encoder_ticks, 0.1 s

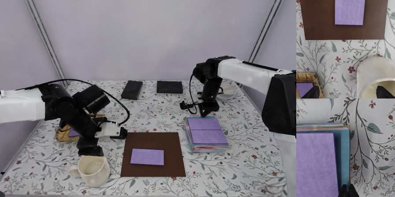R joints 20 130 115 -76 0 -71, 409 -242 79, -1 0 -100, 100 3 -1, 0. L joints -45 90 67 -53 3 44, 226 159 109, 15 -21 -97, -99 -2 -15, 72. Camera -81 -20 578, 77 4 -64, 4 -100 -1
2277,3525,3359,1180,2043,1239,0,1538,3075,2812,1450,2084,2546,72

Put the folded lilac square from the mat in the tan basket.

2277,3525,3359,1180,2043,1239,0,1476,3197,2962,1350,2061,2489,85
